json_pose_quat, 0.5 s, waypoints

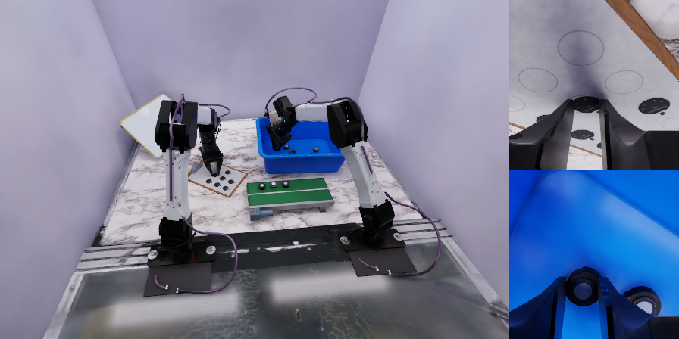R 503 -65 24, 47 28 -84, 51 -86 -1, 27. L 356 217 16, 0 -1 -100, 27 -96 1, 22. Camera -386 112 710, 73 -6 -68, -8 -100 0
{"right": {"position": [0.503, -0.065, 0.024], "rotation": [0.078, -0.925, -0.250, -0.274], "gripper": 0.027}, "left": {"position": [0.356, 0.217, 0.016], "rotation": [0.004, 0.990, 0.137, -0.001], "gripper": 0.022}}

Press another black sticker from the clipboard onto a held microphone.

{"right": {"position": [0.491, -0.062, 0.074], "rotation": [0.134, -0.925, -0.220, -0.279], "gripper": 0.015}, "left": {"position": [0.348, 0.209, 0.071], "rotation": [0.048, 0.995, 0.072, 0.044], "gripper": 0.012}}
